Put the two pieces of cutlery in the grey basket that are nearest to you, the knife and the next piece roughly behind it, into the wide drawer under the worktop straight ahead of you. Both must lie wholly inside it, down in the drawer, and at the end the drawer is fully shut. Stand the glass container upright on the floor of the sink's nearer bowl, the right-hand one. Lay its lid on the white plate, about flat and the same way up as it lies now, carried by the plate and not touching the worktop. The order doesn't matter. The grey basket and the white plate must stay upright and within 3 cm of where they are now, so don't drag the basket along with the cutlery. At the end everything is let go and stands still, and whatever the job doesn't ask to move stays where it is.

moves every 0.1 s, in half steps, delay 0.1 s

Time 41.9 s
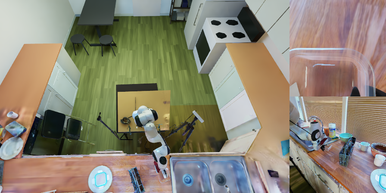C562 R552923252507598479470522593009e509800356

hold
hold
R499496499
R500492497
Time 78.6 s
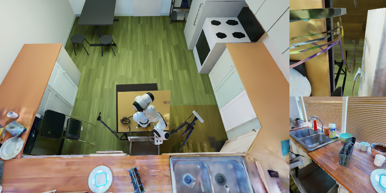C562 R528937345457588519501522402053e503791393

R492492548510494499500
R492492548510496499500
R492492548510496499500
R490492550508496497500
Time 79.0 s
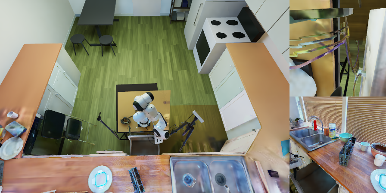C562 R528937348457588522501524403053e502791394

R490492547508494497500
R490494541508494497500
R490494535506494497500
R492494531506496497500
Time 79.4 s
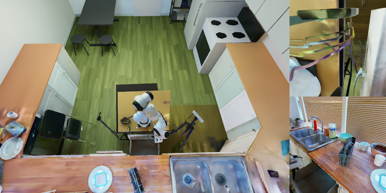C562 R528937350457587523501526404053e502791395

R492494528504496499500
R492494528504496499500
R492494528504496499500
R492494526
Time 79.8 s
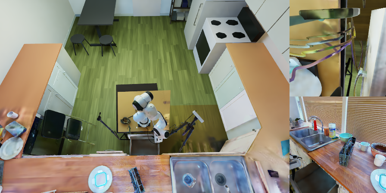C562 R528937351457587524502527404053e501791396

R492494520
R493494510
R494496500
R496498496
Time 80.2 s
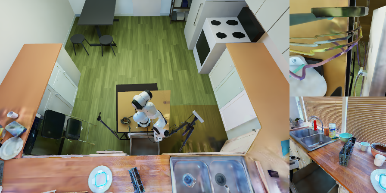C562 R527936355458587524503528404053e499791399

R499500496
R500500494
R500500494
R500478472
R498454448
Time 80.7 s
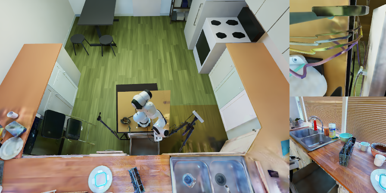C562 R527936355457587524503528404053e499791400

R498434425
R498424408497502497500
R487428402491506492500
R474434401489510486500
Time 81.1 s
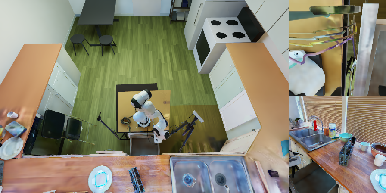C562 R526929349457587526502530405053e497792401

R458446406483514480500
R449452410479518476500
R443456413477520475500
R443458413473522473500
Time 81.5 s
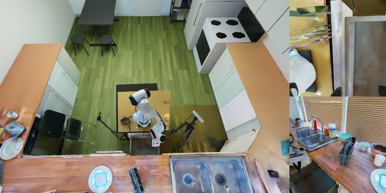C562 R521920337469592525497525403053e493793408

R443462413472522472500
R441464411470522470500
R440466413472522472483
R440468413470522473483
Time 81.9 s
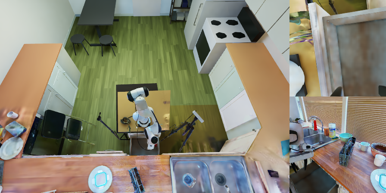C562 R514914326485597518488516402049e489795416

R440466413470524473491
R440464410473524473500
R440462410473524473500
R440462407474526472500
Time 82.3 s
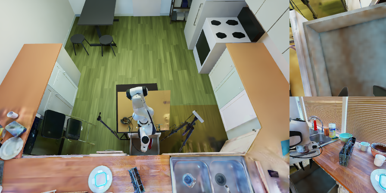C562 R506909317500600508478507403037e486798421

R440462407474526472500
R437462407474526472500
R434462407476526473483
R432462407476528473483
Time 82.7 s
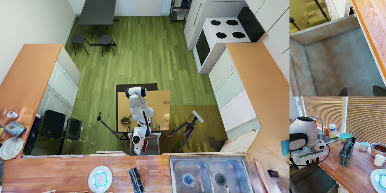C562 R499903307516599496467501406033e484799422

R430464406476528476492
R429466404476528476500
R427468403477528478500
R426470401480528477500
